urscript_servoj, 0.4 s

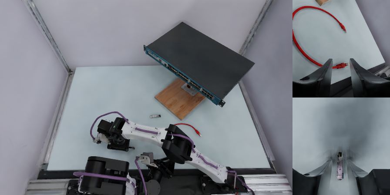R joints 67 147 129 -64 -3 -16, 188 149 15, 1 15 -99, 99 -11 0, 26. L joints -96 113 28 75 -66 -54, 106 -70 85, 87 -49 -7, -31 -65 69, 29. Camera -124 20 925, 56 2 -83, -2 -100 -3
servoj([1.1729, 2.5579, 2.2533, -1.1253, -0.0529, -0.2746]) # right
rq_move(179) # right
servoj([-1.6820, 1.9790, 0.4827, 1.3087, -1.1566, -0.9349]) # left
rq_move(169) # left

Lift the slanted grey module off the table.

servoj([1.1729, 2.5579, 2.2533, -1.1255, -0.0526, -0.2833]) # right
rq_move(255) # right
rq_move(167) # left
